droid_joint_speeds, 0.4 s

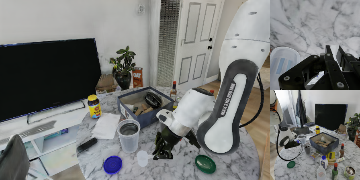R joints 0 34 25 -141 3 196 -39, 481 271 69, 28 33 -90, -80 60 -2, 15. Camera 264 587 589, 65 -61 -46, -69 -72 -3

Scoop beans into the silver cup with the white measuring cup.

[-0.09, 0.16, 0.04, 0.05, -0.09, 0.08, -0.01, 1.00]
